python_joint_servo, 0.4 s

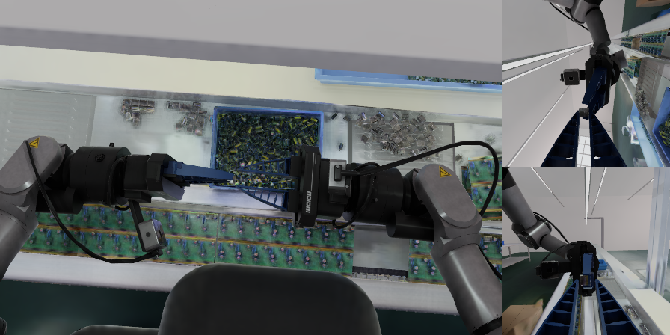R joints -18 -35 31 -77 36 -71 -26, 292 5 216, 0 98 17, 100 0 0, 21. L joints -16 38 -31 -77 -33 -74 118, 294 34 218, 0 -99 17, 0 -17 -99, 12. Camera 129 -16 1127, 20 2 -98, 8 -100 0
right.servo_j([-0.307, -0.613, 0.539, -1.344, 0.630, -1.240, -0.454])
right.gripper.move(0.021)
left.servo_j([-0.279, 0.656, -0.537, -1.341, -0.569, -1.298, 2.056])
left.gripper.move(0.012)

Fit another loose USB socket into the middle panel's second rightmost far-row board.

right.servo_j([-0.305, -0.613, 0.547, -1.364, 0.630, -1.222, -0.451])
right.gripper.move(0.022)
left.servo_j([-0.280, 0.656, -0.537, -1.341, -0.569, -1.298, 2.057])
left.gripper.move(0.006)
